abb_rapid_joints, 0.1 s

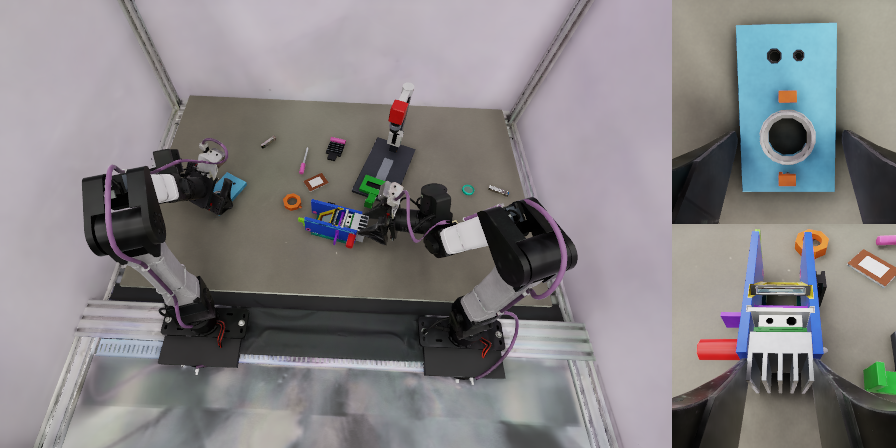R joints 20 91 22 44 -53 -22, 259 -71 73, 23 94 -25, 97 -23 0, 49. L joints 18 96 44 -3 30 36, 356 351 18, 61 -33 -72, -47 -88 0, 88. Camera -192 -1 869, 49 1 -87, 4 -100 2
T_ROB_R: MoveAbsJ [20.3,91.2,22.0,44.4,-53.2,-21.7], vmax, fine, tool0;
T_ROB_R: g_MoveTo 49.4;
T_ROB_L: MoveAbsJ [17.8,96.4,43.5,-2.5,29.6,36.3], vmax, fine, tool0;
T_ROB_L: g_MoveTo 87.6;

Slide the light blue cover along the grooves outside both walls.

T_ROB_R: g_MoveTo 35.1;
T_ROB_L: MoveAbsJ [17.8,96.4,43.4,-2.3,29.7,36.3], vmax, fine, tool0;
T_ROB_L: g_MoveTo 88.0;
